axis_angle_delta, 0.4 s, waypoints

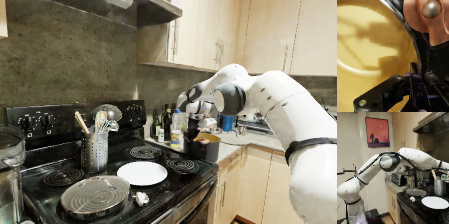R 621 -517 72, 16 -8 -98, 15 99 -5, 4. Camera 86 464 441, 57 -80 -17, -81 -59 6

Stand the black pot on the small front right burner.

position: 0.1 -0.4 7.9; rotation: -0.73 -0.59 -0.34 1.5; gripper: 0.0
